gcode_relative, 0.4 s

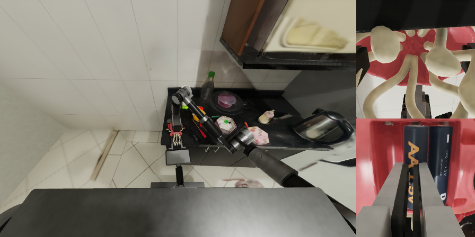R 547 15 77, 16 4 -99, 98 9 16, 2. L 471 8 24, 99 9 7, -9 100 0, 52. Base. Head 0 52. Camera 146 1 665, 63 -1 -78, 0 -100 0

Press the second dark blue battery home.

T1 G91 G1 X0.0 Y0.6 Z-5.2 A0.0 B0.0 C0.0 S1.8
T2 G91 G1 X0.0 Y0.4 Z-0.1 A0.0 B0.0 C0.0 S11.2
